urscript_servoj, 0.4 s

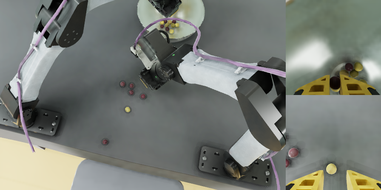R joints 55 95 52 -26 1 1, 206 -25 38, 23 29 -93, 80 -60 1, 23. L joints -37 135 116 -45 1 2, 442 -31 59, 33 -26 -91, -64 -77 -1, 7. Camera -157 -78 858, 34 7 -94, 23 -97 0
servoj([0.9536, 1.6533, 0.9130, -0.4480, 0.0141, 0.0183]) # right
rq_move(191) # right
servoj([-0.6526, 2.3645, 2.0160, -0.7893, 0.0126, 0.0344]) # left
rq_move(236) # left

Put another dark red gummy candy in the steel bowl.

servoj([0.9648, 1.6628, 0.9147, -0.4169, 0.0057, 0.0054]) # right
rq_move(189) # right
servoj([-0.6581, 2.4074, 2.0487, -0.8104, 0.0110, 0.0316]) # left
rq_move(249) # left
